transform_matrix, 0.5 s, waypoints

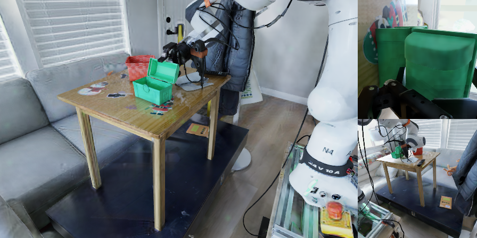R 589 48 95, 4 96 -28, -1 28 96, 87. Camera 137 678 361, 44 -73 -52, -86 -51 1
matrix: -0.999 -0.010 0.043 0.589 0.039 0.276 0.960 0.048 -0.022 0.961 -0.276 0.095; gripper: 0.087

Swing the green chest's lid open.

matrix: -0.998 0.037 0.055 0.588 0.066 0.597 0.799 0.018 -0.003 0.801 -0.599 0.078
